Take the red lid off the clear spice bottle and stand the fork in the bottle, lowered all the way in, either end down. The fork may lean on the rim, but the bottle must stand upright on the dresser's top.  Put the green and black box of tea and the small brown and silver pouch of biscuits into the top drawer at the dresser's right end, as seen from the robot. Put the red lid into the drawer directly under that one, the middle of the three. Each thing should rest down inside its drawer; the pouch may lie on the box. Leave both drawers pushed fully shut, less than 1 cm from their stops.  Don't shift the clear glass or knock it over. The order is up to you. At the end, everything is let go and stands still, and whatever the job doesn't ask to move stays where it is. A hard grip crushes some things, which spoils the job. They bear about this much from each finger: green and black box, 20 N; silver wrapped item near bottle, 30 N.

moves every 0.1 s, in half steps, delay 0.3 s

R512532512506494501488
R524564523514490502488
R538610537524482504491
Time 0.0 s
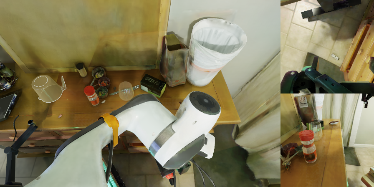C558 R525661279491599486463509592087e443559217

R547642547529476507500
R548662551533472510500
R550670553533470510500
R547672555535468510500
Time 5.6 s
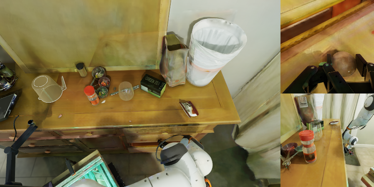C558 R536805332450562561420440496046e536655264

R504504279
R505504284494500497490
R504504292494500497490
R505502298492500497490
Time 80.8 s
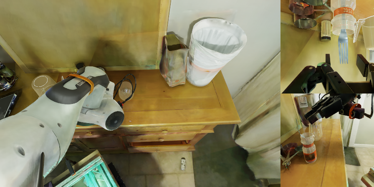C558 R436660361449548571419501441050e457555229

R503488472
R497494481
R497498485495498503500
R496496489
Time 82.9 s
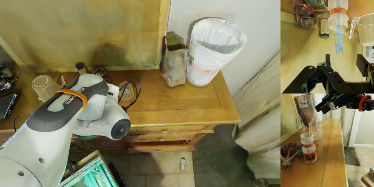C558 R440654353449548571419500441050e454556215

done
